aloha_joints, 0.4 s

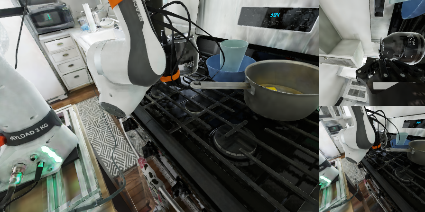R joints -4 13 -19 -163 127 79 94, 479 31 183, 85 51 15, 15 4 -99, 4. Camera 152 -463 356, 36 70 -61, 83 -54 -13
[-0.074, 0.227, -0.335, -2.851, 2.211, 1.383, 1.638, 0.05]

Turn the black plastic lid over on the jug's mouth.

[-0.071, 0.244, -0.321, -2.839, 2.228, 1.377, 1.639, 0.00]
